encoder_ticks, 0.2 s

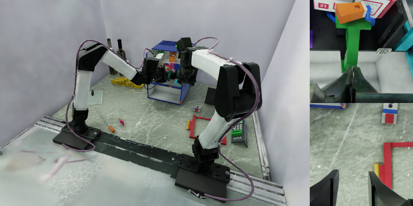R joints 36 73 68 -43 23 26, 296 -156 225, 73 4 -68, 3 -100 -4, 27. L joints -44 109 64 33 -30 -21, 441 -10 169, 96 -22 -19, -17 -95 26, 0. Camera -447 -266 627, 77 29 -58, 35 -94 0
2453,2884,2825,1560,2307,2342,27,1543,3290,2779,2419,1708,1810,0

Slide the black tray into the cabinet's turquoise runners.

2453,2884,2825,1560,2307,2342,26,1544,3288,2765,2433,1706,1801,0
